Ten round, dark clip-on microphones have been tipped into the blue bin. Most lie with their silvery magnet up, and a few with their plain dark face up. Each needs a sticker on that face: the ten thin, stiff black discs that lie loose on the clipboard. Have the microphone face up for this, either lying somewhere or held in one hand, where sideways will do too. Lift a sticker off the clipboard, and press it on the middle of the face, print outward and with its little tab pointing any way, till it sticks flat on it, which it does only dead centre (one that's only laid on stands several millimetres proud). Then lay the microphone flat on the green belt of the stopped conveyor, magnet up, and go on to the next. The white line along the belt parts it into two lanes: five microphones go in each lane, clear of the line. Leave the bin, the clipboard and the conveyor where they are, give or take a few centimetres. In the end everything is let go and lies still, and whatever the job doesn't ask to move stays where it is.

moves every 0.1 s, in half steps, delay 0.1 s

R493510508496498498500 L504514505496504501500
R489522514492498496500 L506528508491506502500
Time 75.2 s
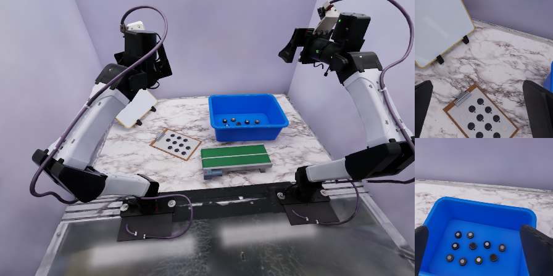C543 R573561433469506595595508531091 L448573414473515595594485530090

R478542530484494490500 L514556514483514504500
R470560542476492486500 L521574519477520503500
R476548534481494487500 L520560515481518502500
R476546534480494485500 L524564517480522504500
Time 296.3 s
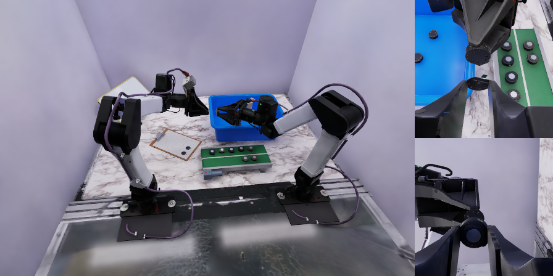C543 R511623428412499548495600495029 L500620421599510505505499400022

R500478500505506509490 L511488501
R503478503505506509490 L510488500
R504478502505504509490 L510488500
R503478500505504509490 L509490498
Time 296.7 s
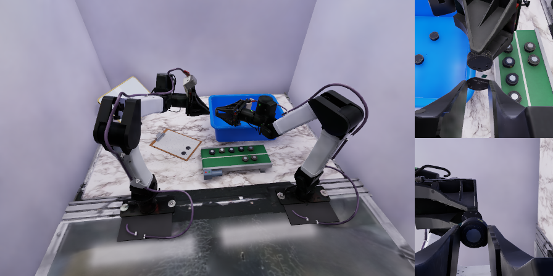C543 R510623428413499549495600495029 L501619421599510506506499400022

R503478500505504509490 L507490499
R502480499503502507490 L504490499
R502486499 L502492499
R500492497 L502492499
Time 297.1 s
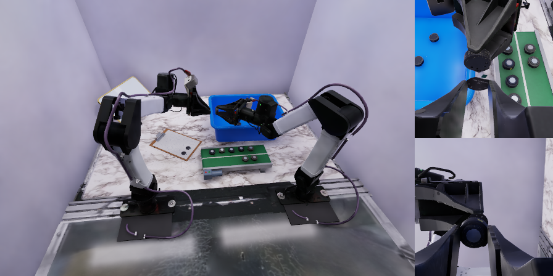C543 R511621428414495550492600496029 L502619421599510506506499400022

R500496497 L500494500
L499494498
L499494498
L499494498
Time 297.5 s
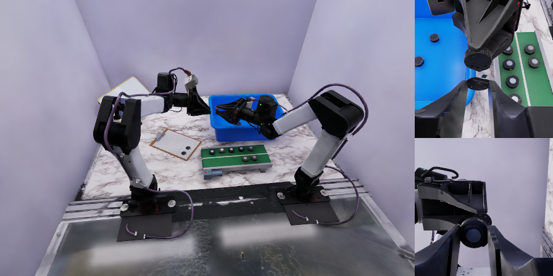C543 R510620428414494550491600497029 L502619421599510506506499400022

L499494498
L499494498
L499496498
hold
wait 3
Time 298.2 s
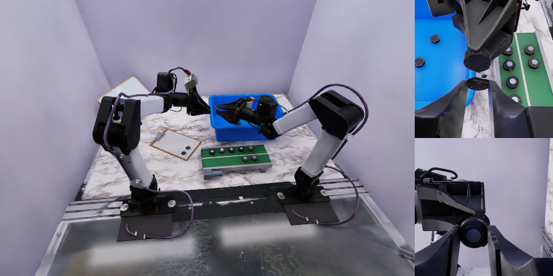C543 R511620428414494550491600497029 L502618421599509506506500400022

hold
R502504499
R502506499
R500506500 L503498500
R500506500 L508496501
R500506500 L511496501
R500504500 L514494501
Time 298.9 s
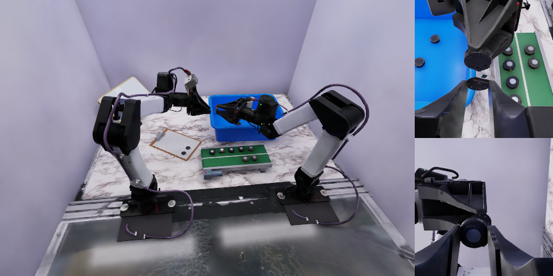C543 R511619428414494550491600497029 L502618421599509505505500400022

R500504500 L511494504
L508494507
L505494506
L505494506
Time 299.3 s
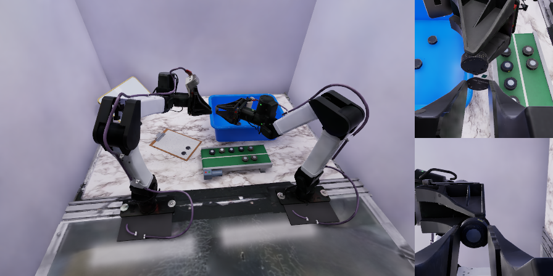C543 R511620428414494550491600496029 L503618420599510505505500400022

L505494506
L505494506
L505494506
L502494506
L501496504
hold
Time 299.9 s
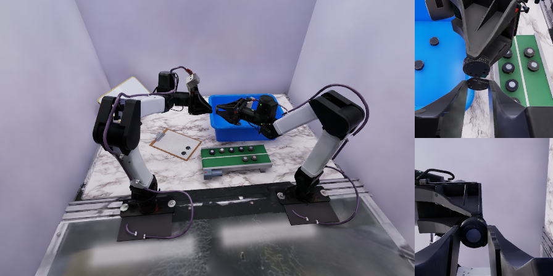C543 R511620428414494550491600496029 L503617421599509506506500400022

hold
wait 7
L504504502
L510504502
L513504503
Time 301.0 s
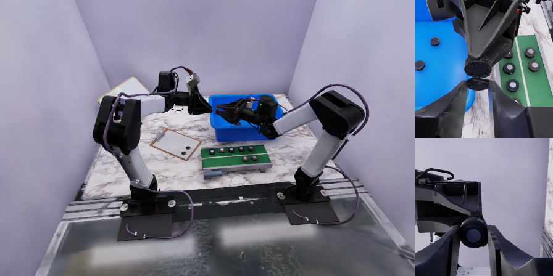C543 R511620428414494550491600496029 L504617421599509506506500400022

L514502501
L514500501
L513498503
L514498501
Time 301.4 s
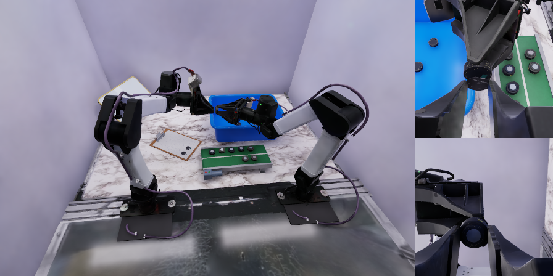C543 R511620428414494550491600496029 L505618421599510505505500400022

L514500501
L514500504
L514500501
L513500503
